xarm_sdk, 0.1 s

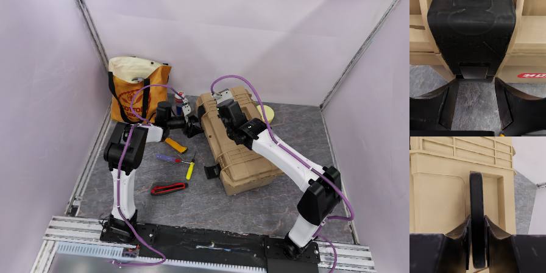R 401 -64 246, 83 0 -56, 30 -85 44, 18. L 476 84 100, 38 -90 -21, -92 -39 1, 56. Camera -144 30 953, 55 3 -84, 9 -100 3
right.set_servo_cartesian([400.7, -64.2, 246.1, 141.9, -44.6, 48.3])
right.set_gripper_position(183)
left.set_servo_cartesian([476.1, 84.5, 100.2, 177.1, -77.6, -64.0])
left.set_gripper_position(583)

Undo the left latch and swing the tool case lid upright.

right.set_gripper_position(32)
left.set_servo_cartesian([475.0, 85.1, 98.2, 175.3, -77.4, -62.3])
left.set_gripper_position(494)
